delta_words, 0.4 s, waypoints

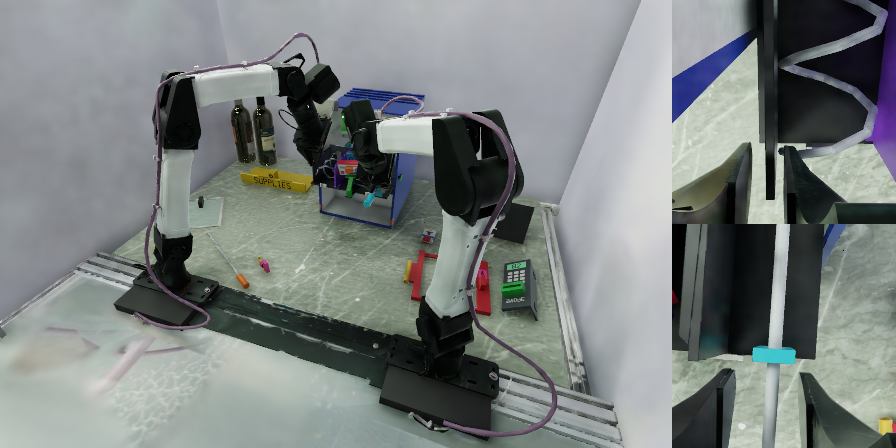R 101 443 800, 26 63 73, 95 -1 -33, 27. L -57 421 898, 20 85 49, 92 0 -38, 13. Camera 627, 0 58 82, 100 0 0

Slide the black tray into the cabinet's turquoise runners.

R right 26 up 55 near 36 tipnear 2 cw 1 tipleft 2 close 1 L right 3 up 44 near 32 tipaway 5 tipright 5 close 1
